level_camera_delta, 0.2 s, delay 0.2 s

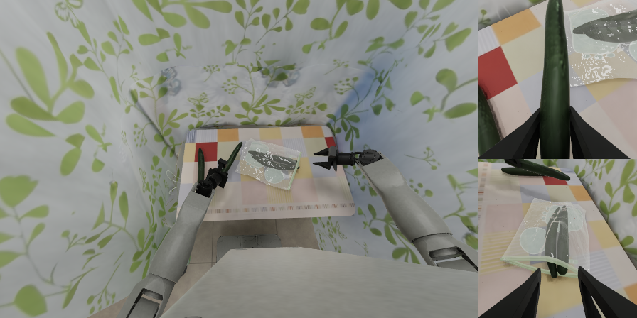R 372 752 358, -79 55 28, 21 -17 96, 44. L -92 837 323, 30 70 64, 88 6 -48, 32. Base. Camera 961, -1 90 43, 100 1 0

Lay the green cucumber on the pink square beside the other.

R500500500500500500501 L453520497497477498468
